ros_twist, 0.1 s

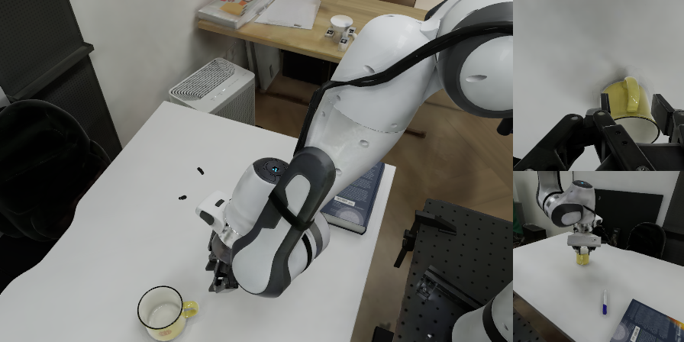R 545 71 135, 29 21 -93, -59 81 0, 46. Camera 297 411 962, 26 -60 -76, -92 -40 0

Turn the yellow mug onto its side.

twist: {linear: {x: 0.020, y: 0.058, z: 0.000}, angular: {x: 0.11, y: -0.15, z: 0.02}}
gripper: {position: 0.045}
